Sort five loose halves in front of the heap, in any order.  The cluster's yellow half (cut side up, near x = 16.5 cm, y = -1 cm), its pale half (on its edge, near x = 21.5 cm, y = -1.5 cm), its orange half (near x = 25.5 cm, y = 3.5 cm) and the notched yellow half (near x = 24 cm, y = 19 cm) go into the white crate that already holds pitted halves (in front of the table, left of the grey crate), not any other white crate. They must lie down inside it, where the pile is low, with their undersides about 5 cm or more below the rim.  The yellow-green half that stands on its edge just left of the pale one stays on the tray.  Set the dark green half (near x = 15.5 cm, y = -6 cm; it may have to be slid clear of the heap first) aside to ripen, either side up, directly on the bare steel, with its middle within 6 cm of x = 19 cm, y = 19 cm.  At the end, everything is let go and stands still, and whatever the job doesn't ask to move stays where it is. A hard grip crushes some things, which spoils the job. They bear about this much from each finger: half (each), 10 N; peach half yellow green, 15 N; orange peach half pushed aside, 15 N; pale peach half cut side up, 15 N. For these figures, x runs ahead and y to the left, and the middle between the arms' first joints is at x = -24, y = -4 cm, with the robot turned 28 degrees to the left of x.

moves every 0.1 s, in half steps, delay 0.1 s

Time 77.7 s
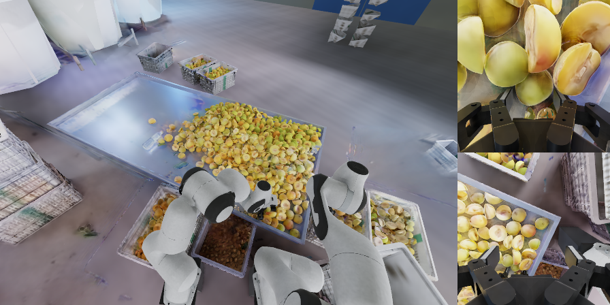C550 R613710344499600500495500400085e556632240 L556787367508600496494496400054e484642327

L496494499
L496494499
L496494499
L497494497
L497494497
L497496495
L497496495
L497498495
L495498495
L495500495
L495500495
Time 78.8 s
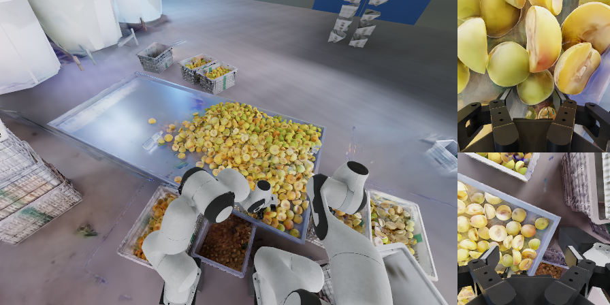C550 R613710344499600500495500400085e556632240 L556787367509600496494496400054e483642327

hold
hold
hold
hold
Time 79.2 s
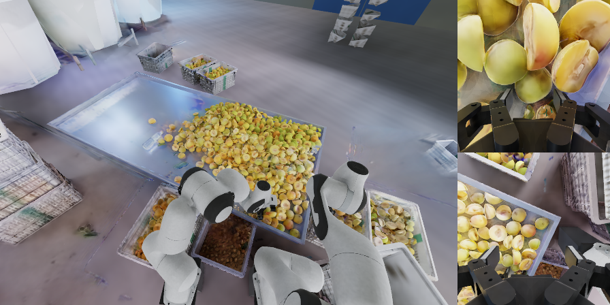C550 R613710344499600500495500400085e556632240 L555787366508600496494496400054e483641327

hold
L502500500500500500486
L502500500500500500486
L502500500500500500487
hold
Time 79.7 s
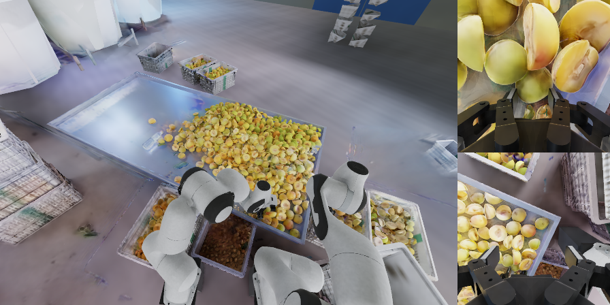C550 R613710344499600500495500400085e556632240 L555786366508600496494496400040e483641327

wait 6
L496500501500484500500
L489500504500468500500
L487500505500454500500
L485500505502446500500
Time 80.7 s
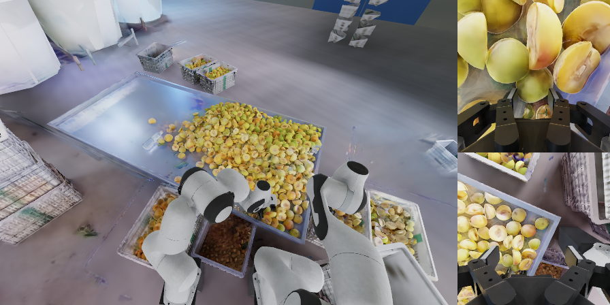C550 R613710344499600500495500400085e556632240 L555787367508600496503495400040e483641327

L487498505502442498500
L489498504502440498500
L489498504503440497500
L490498506503440497500
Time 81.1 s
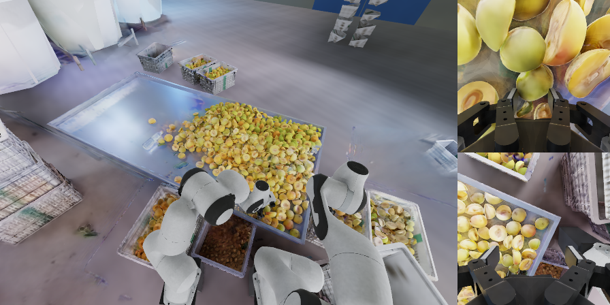C550 R613710344499600500495500400085e556632240 L553787368508600498529495404040e484640325

L490498506505440497500
L490498506504440499500
L490498506504440499500
L492498507503442497500
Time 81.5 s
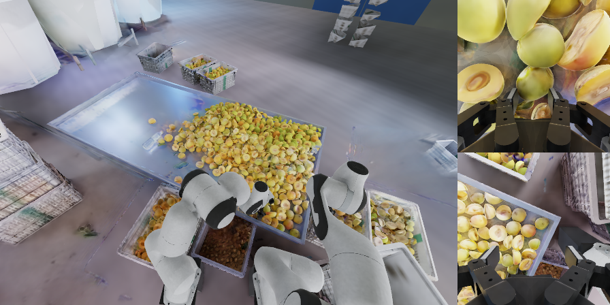C550 R613710344499600500495500400085e556632240 L551787368508600501554496416040e486640322

L495498505503456497500
L495500503503472497500
L497500503503482497514
L498498502503488497514
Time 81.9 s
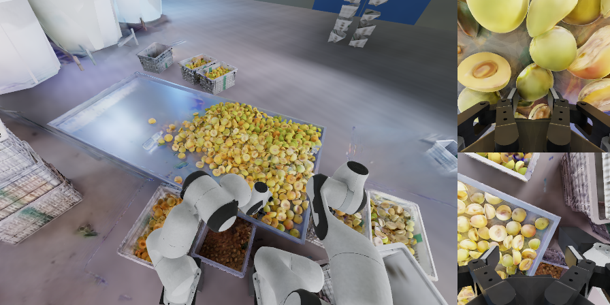C550 R613710344499600500495500400085e556632240 L551787369507600502565496425041e487640321

L498498502503490497514
L500498502503490497500
L500498500502492498500
hold
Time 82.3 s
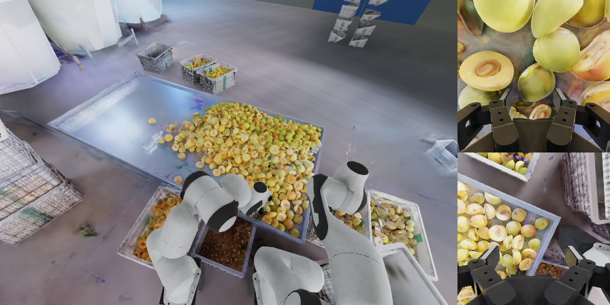C550 R613710344499600500495500400085e556632240 L551787369508600503568496427055e487640320

hold
hold
hold
hold
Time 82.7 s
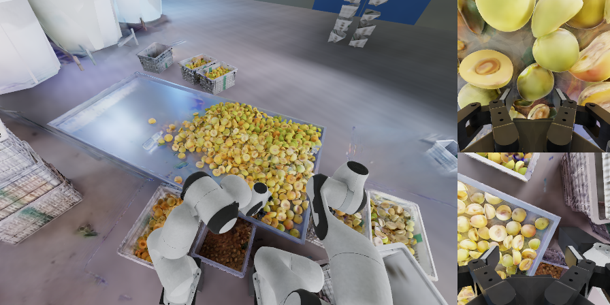C550 R613710344499600500495500400085e556632240 L551786369508600503569497428055e487639319

hold
L495492497
L490482492497502503500
L490470492
L493458494
L495460497499514504500
L497464497501528506500
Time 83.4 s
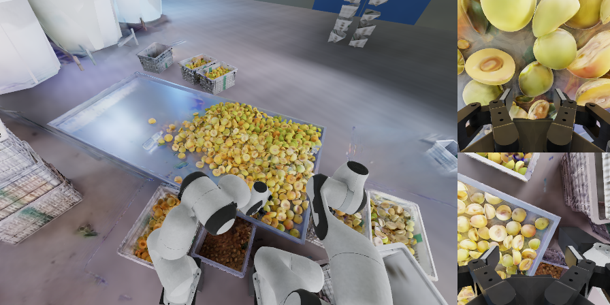C550 R613710344499600500495500400085e556632240 L551782369508600503569496428055e485637318

L495474497502542509500
L492480498504550509500
L496484501506554511500
L498486502506556511500
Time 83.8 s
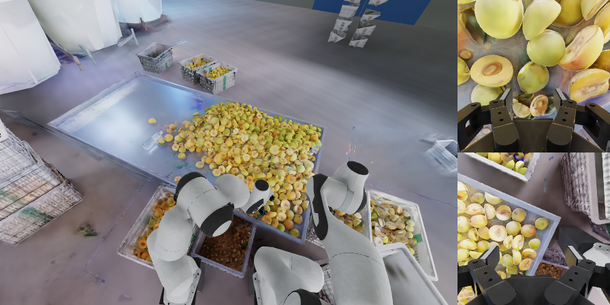C550 R613710344499600500495500400085e556632240 L551778369507600504554499416055e482635316

L500488502504558511530
L505488503504558511530
L509490504504558511530
L512492509506556511517
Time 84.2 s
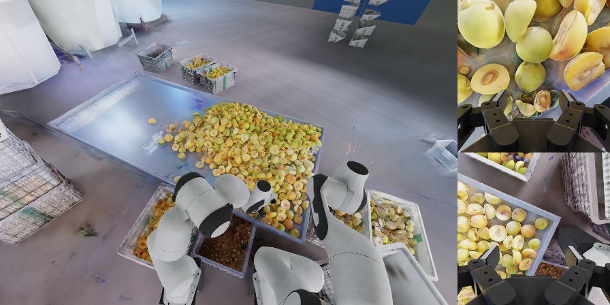C550 R613710344499600500495500400085e556632240 L551777368504600505531503405081e482634315

L516492512506556511500
L517494514506554511500
L513496515504542509500
L515498518505540507500
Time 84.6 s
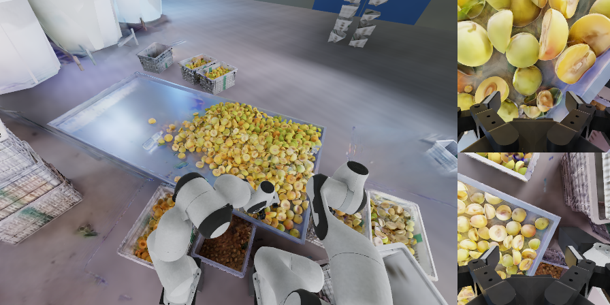C550 R613710344499600500495500400085e556632240 L553775367503600507509507401085e482634315

L515500518505540507500
L515500518505538507500
L513502517503528507500
L509504516501520506500
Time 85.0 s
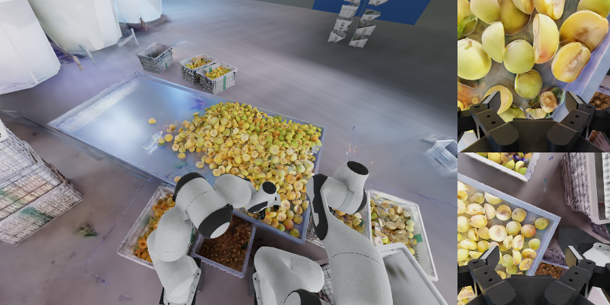C550 R613710344499600500495500400085e556632240 L555774368503600509494509401085e482634315

L504506517501514506500
L502508517501512506500
L502508517501510506500
L502508517501510506500
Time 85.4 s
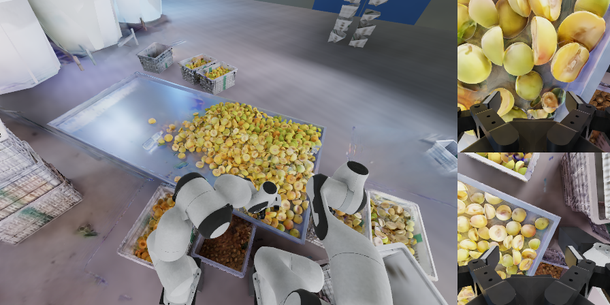C550 R613710344499600500495500400085e556632240 L555774368503600509492509401085e482635315

L505508515499508504500
L506510511
L505510505
L504508501
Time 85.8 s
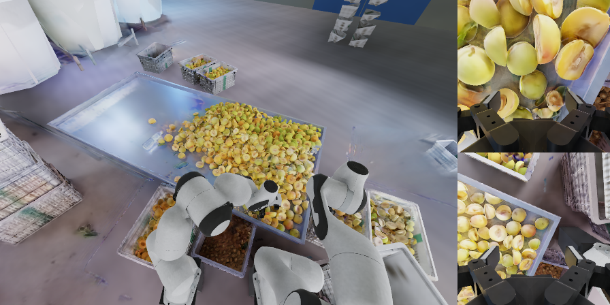C550 R613710344499600500495500400085e556632240 L555775370501600509488509401085e482635317

L502504498
hold
L498496498
L498494500
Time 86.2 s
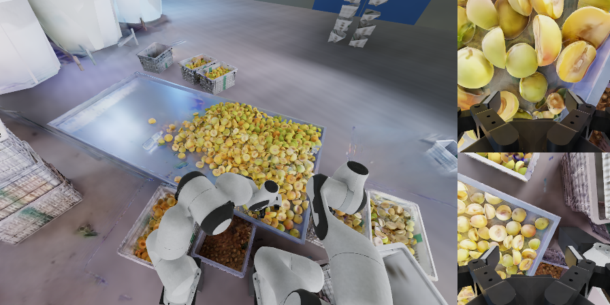C550 R613710344499600500495500400085e556632240 L556776370501600509488509401085e483636318

L498494500
L498494500
L498494498
L498494498
L498494498
L497494497
L502508500504500499470
L505522503507500497470
L505538503507500497471
L503552503505498497486
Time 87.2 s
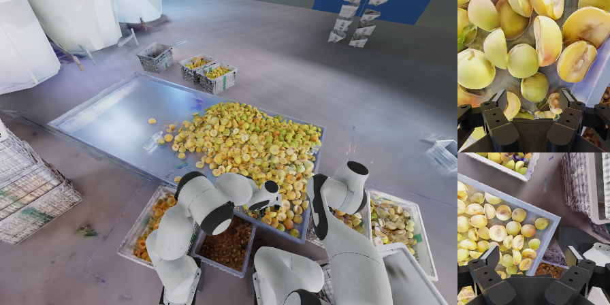C550 R613710344499600500495500400085e556632240 L556775371501599510486511402055e483637318

L502552500
L502552500
L503548503
L505536503
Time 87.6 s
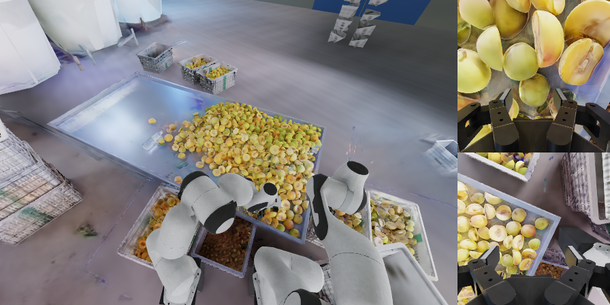C550 R613710344499600500495500400085e556632240 L556781370502599510485511402055e485638319

L505534503
L507532504
L507534504
L505536503502496498500
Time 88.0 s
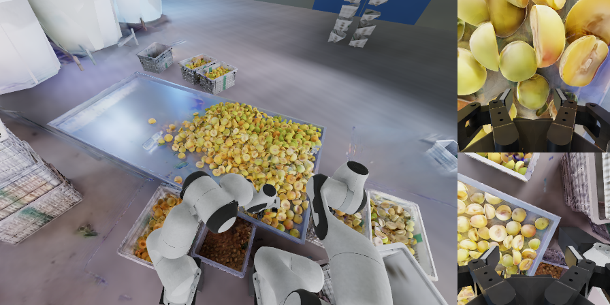C550 R613710344499600500495500400085e556632240 L555783370502599510485511402055e487640320

L505538503500496500500
L505538503
L507532506
L509526506
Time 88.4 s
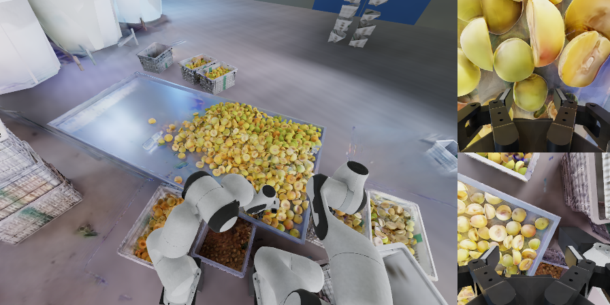C550 R613710344499600500495500400085e556632240 L554786370501600510485510402055e488641321

L510520508502494498500
L510518508502494498500
L510518508502496498500
L509518506
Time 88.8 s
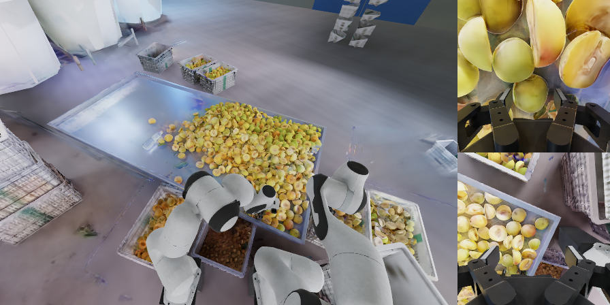C550 R613710344499600500495500400085e556632240 L555786370501600510486510401055e488641321

L509518504
L507514504
L506508501
hold
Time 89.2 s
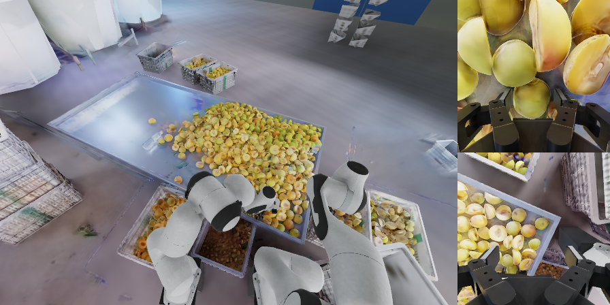C550 R613710344499600500495500400085e556632240 L556789370501599510487510401055e490643322

L500496502
L500496502
L500496502
L500496502
L500496502
L500496502
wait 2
L500496502
L500496502500498498488
L500496502500498498488
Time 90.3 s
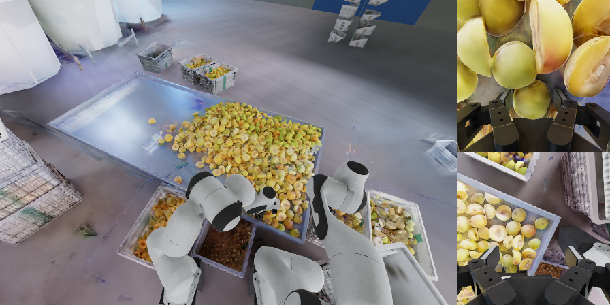C550 R613710344499600500495500400085e556632240 L556789370501599510487510401055e490643322

L500496502500498498489
L494494499
L495496497
L495494495
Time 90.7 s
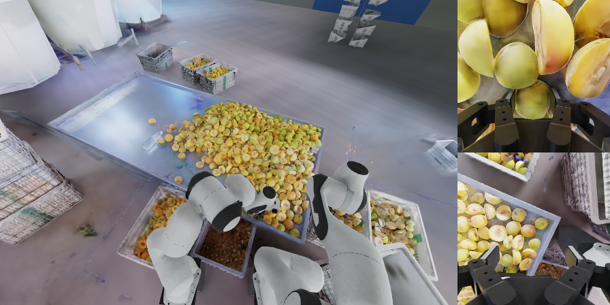C550 R613710344499600500495500400085e556632240 L556789371501599511488511401043e490643322

L495494495
L495494495
L495494495
L495494495
L486488489498500502500
L479480483497500505500
L475470482
L472458479
L474444480498500502500
L476434480
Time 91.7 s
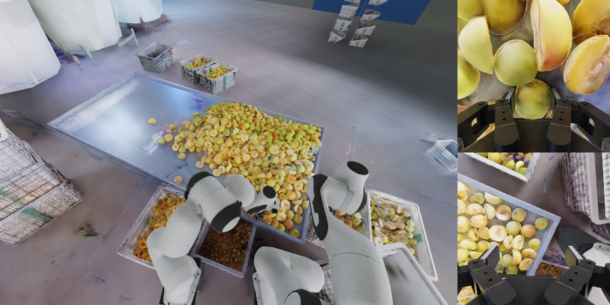C550 R613710344499600500495500400085e556632240 L555786370501599511488511401043e488641321

L480418481
L481408484
L487410485498502502500
L488416487496502499500
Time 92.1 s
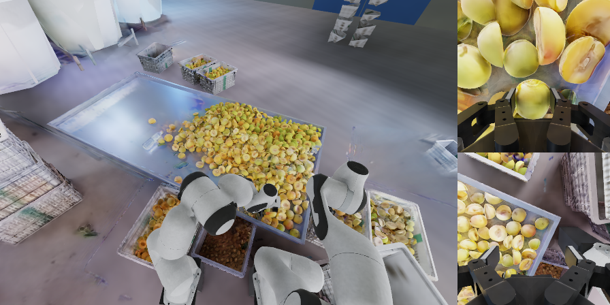C550 R613710344499600500495500400085e556632240 L555776371501599513488513402043e484637317

L485442484
L481466484494502501500
L479484483494502501500
L481494484493502503500
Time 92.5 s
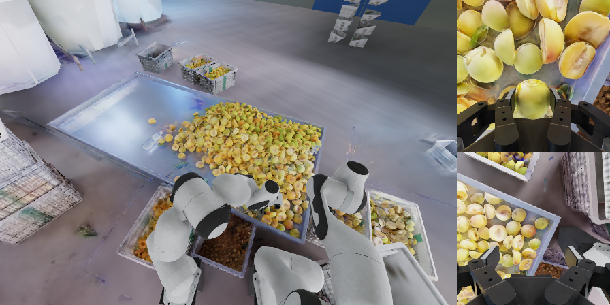C550 R613710344499600500495500400085e556632240 L555770371502599514489514402043e480633314

L483494484493502503500
L487492485494502501500
L488490487494504501500
L490488492
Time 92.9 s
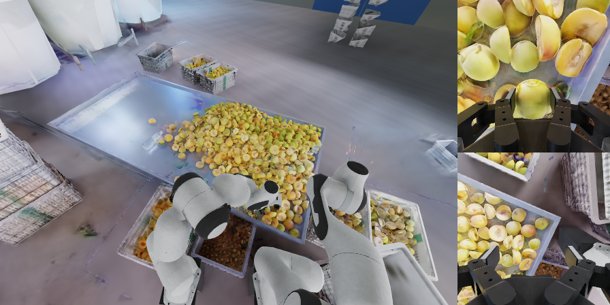C550 R613710344499600500495500400085e556632240 L554770369501599511489512401043e479633314

L493490496
L496494499
hold
hold
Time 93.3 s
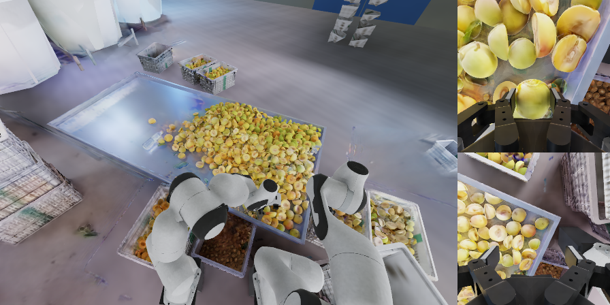C550 R613710344499600500495500400085e556632240 L553768369501599511487511401043e478632313

L502504500
L504504501
L504504501
L504504501
L503504503
L503504503
L503504503
L492504510
L481504520
L458504540
L439504556
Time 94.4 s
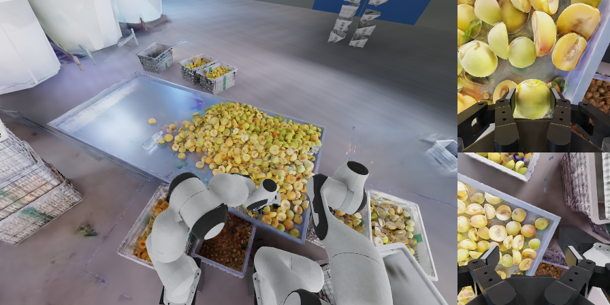C550 R613710344499600500495500400085e556632240 L551769370501599510487510401043e477632314

L413502577
L396500590
L384498600
L377494602
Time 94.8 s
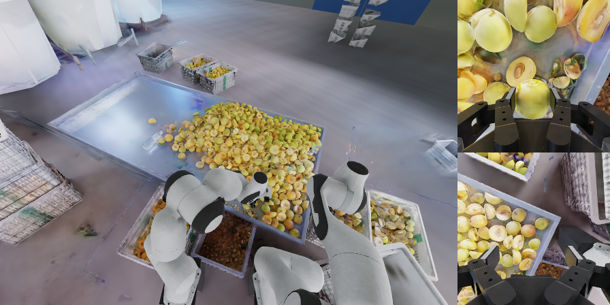C550 R613710344499600500495500400085e556632240 L537770383500600509487509401043e474632318

L378492600
L383492595505502497500
L405508578
L423526563
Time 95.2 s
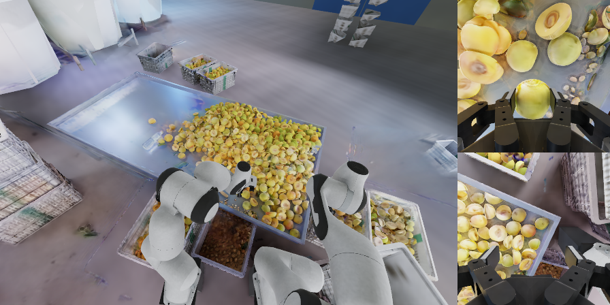C550 R613710344499600500495500400085e556632240 L519770399500600509487509401043e469632322

L455552539
L476574525
L493578515
L502572511
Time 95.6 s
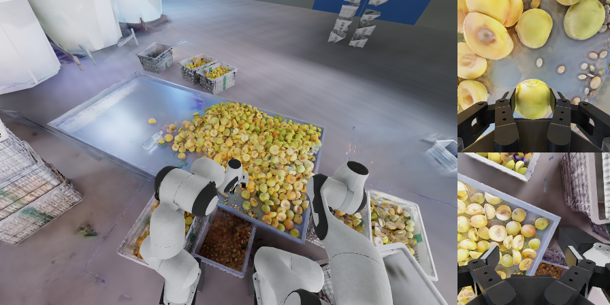C550 R613710344499600500495500400085e556632240 L512777403501600510487510401043e469634327

L504556511
L505542515
L504530517
L506526520
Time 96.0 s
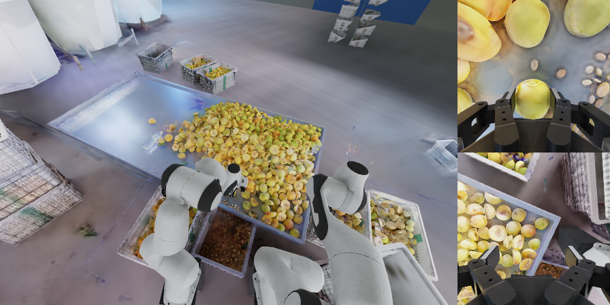C550 R613710344499600500495500400085e556632240 L512785402501600509486509401043e471638331

L504518519
L504514519
L504508517
L504506517
